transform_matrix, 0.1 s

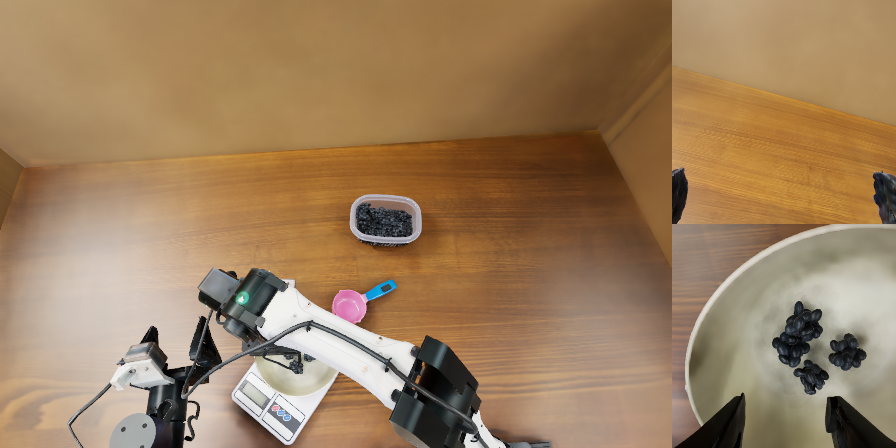R 224 92 129, -1 -1 -100, -5 -100 1, 36. L 246 258 195, 100 3 -8, 5 -97 25, 88. Camera 71 -4 865, 47 -2 -88, -7 -100 -1
right matrix: 0.999 -0.047 -0.011 0.224 -0.047 -0.999 -0.010 0.092 -0.011 0.011 -1.000 0.129; gripper: 0.036
left matrix: 0.072 0.051 0.996 0.246 0.251 -0.967 0.032 0.258 0.965 0.248 -0.082 0.195; gripper: 0.088

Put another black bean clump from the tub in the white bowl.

right matrix: 0.999 -0.045 0.009 0.240 -0.045 -0.999 0.010 0.082 0.008 -0.010 -1.000 0.171; gripper: 0.037
left matrix: 0.070 0.050 0.996 0.246 0.251 -0.967 0.031 0.258 0.965 0.248 -0.080 0.195
